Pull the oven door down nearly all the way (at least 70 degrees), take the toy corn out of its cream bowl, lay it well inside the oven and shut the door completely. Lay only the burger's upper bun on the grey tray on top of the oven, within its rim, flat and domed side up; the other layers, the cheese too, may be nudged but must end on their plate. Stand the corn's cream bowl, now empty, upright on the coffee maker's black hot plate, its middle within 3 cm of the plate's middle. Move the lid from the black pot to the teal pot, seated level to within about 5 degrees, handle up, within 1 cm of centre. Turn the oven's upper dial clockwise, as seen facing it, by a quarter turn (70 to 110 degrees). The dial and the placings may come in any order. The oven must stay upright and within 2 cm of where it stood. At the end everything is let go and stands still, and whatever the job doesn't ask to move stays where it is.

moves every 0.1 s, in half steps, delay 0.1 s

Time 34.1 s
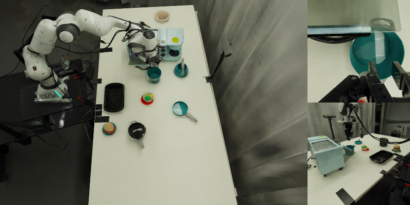C564 R499812480503600508600498493028e384707467

R530502510483528520500
R526502511486520515500
R522502512490510507500
R515504510495504504500
R508500506
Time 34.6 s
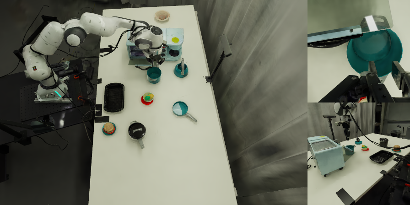C564 R502813481496600502598504481028e388716468

R504496505
R502494506
R502496506
R502500506
R500502506
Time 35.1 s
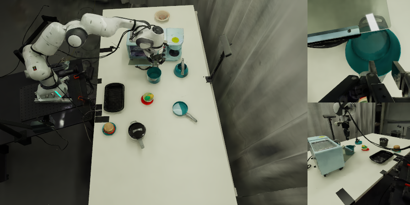C564 R503812481495600501598505481028e389718469

R499504504
R499502504
hold
R499498502
R499498502
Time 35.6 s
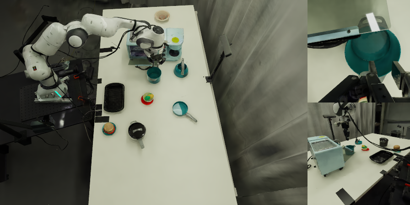C564 R503813481495600500598505481028e390719469

R499498502
R497498503
R497498503
hold
hold
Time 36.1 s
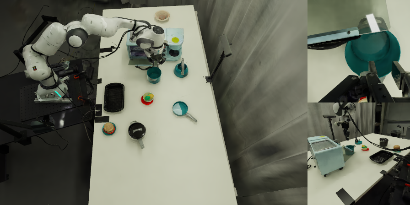C564 R503813482495600501598505480028e389718469

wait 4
R488508493499484498500
R480518487501470498500
R472526481501458496500
R466526477502452493500
R462526478502450491500
R456522480502448491500
